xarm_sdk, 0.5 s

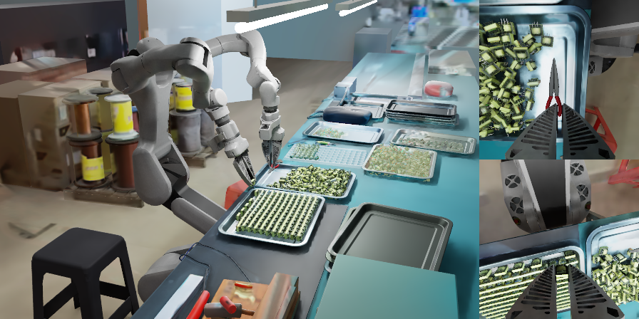R 401 -18 80, 43 5 -90, 15 98 12, 23. L 413 235 61, 2 12 -99, -100 0 -2, 8. Camera 945 -1674 800, -31 88 -34, 94 34 0
right.set_servo_cartesian([400.7, -18.1, 80.3, 172.4, 24.7, 168.2])
right.set_gripper_position(162)
left.set_servo_cartesian([413.0, 235.4, 60.9, -178.9, 6.8, -89.9])
left.set_gripper_position(55)

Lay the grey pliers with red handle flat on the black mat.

right.set_servo_cartesian([404.2, -33.6, 59.4, 180.0, 33.0, 179.7])
right.set_gripper_position(85)
left.set_servo_cartesian([404.9, 235.7, 33.5, -180.0, 7.0, -89.7])
left.set_gripper_position(0)
